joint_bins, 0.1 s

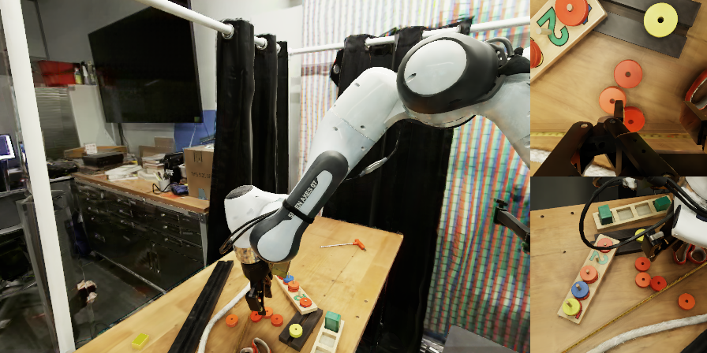R joints -13 37 23 -112 -36 138 6, 583 67 82, -5 -18 -98, -48 87 -14, 52. Camera 138 476 597, 70 -67 -24, -69 -72 -3

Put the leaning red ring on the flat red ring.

130 131 128 133 128 125 126 166
